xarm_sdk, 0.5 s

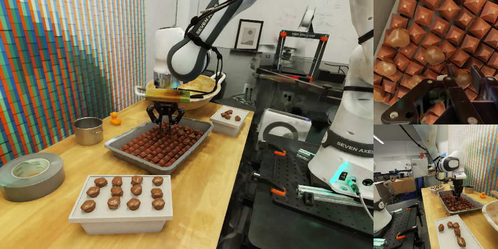R 556 71 50, -2 -1 -100, 89 46 -2, 24. Camera 213 680 414, 35 -83 -43, -90 -43 9
arm.set_servo_cartesian([556.1, 71.4, 49.5, -179.0, 0.1, 117.7])
arm.set_gripper_position(243)

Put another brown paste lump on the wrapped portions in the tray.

arm.set_servo_cartesian([559.1, 74.5, 45.0, -179.5, 0.0, 117.7])
arm.set_gripper_position(242)
